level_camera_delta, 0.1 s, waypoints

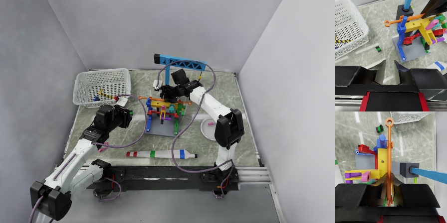R 3 780 535, -68 70 21, 12 -19 98, 12. L -192 777 419, 40 50 77, 90 -6 -42, 28. Camera 952, 2 86 50, 100 -2 0

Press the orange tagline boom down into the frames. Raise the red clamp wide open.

R500500500500500500488 L452526525480485505505
